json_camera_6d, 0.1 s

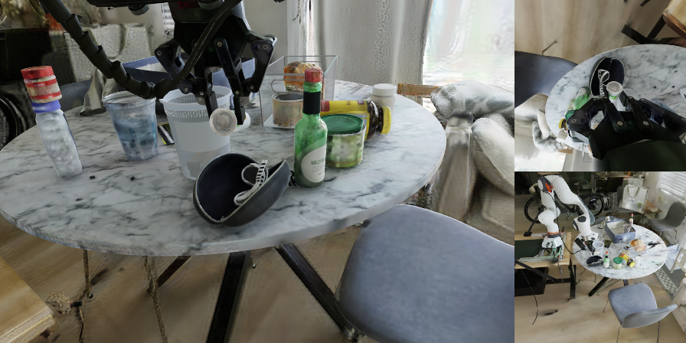R -38 -72 402, 11 78 61, -97 -4 22, 27. Camera 262, -6 -89 -46
{"arm": {"position": [-0.038, -0.072, 0.402], "rotation": [-0.198, 0.620, -0.759, -0.974, -0.037, 0.224], "gripper": 0.027}}

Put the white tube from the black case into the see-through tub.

{"arm": {"position": [-0.071, -0.150, 0.404], "rotation": [-0.190, 0.459, -0.868, -0.980, -0.033, 0.197], "gripper": 0.000}}
